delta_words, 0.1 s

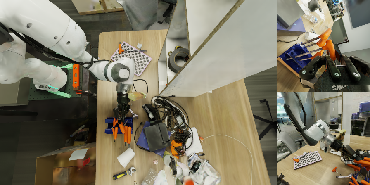R -100 698 -16, -11 37 -92, -45 -84 -28, 21. Camera 947, 0 98 21, 100 0 0

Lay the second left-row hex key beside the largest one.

R right 7 up 34 away 18 tipnear 7 tipleft 3 close 21
